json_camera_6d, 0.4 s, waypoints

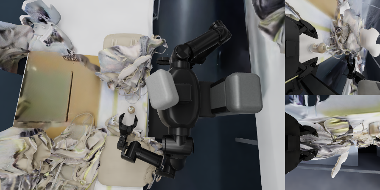R 119 -271 1193, -100 -7 0, 1 -19 -98, 46. L -97 150 1175, 19 -75 63, 98 22 -4, 83. Camera 1278, 0 -19 -98
{"right": {"position": [0.119, -0.271, 1.193], "rotation": [-0.066, 0.979, -0.193, 0.011, -0.192, -0.981], "gripper": 0.046}, "left": {"position": [-0.097, 0.150, 1.175], "rotation": [0.108, -0.623, -0.775, 0.975, 0.218, -0.039], "gripper": 0.083}}

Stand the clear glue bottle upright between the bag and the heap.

{"right": {"position": [0.118, -0.271, 1.193], "rotation": [-0.066, 0.979, -0.193, 0.011, -0.192, -0.981], "gripper": 0.046}, "left": {"position": [-0.106, 0.183, 1.127], "rotation": [0.109, -0.630, -0.769, 0.976, 0.216, -0.038], "gripper": 0.083}}
